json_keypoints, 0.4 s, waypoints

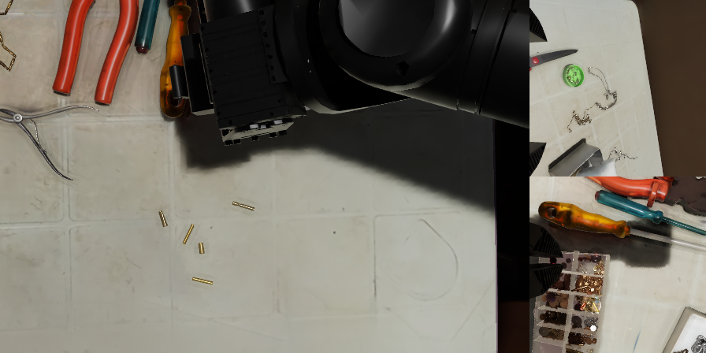R 382 -38 34, 0 -1 -100, 18 -98 1, 6. L 471 339 155, 79 -21 -58, -27 -96 -2, 94. Camera 311 -3 727, -1 -9 -100, 0 -100 9
{"right": {"points": [382.8, -37.4, 153.9, 380.1, -25.7, 33.8, 384.7, -51.2, 34.0]}, "left": {"points": [376.6, 363.3, 224.9, 455.8, 283.4, 154.2, 486.2, 393.7, 156.1]}}

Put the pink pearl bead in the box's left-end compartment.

{"right": {"points": [383.5, -36.8, 155.7, 379.8, -17.1, 35.8, 386.7, -55.6, 35.6]}}
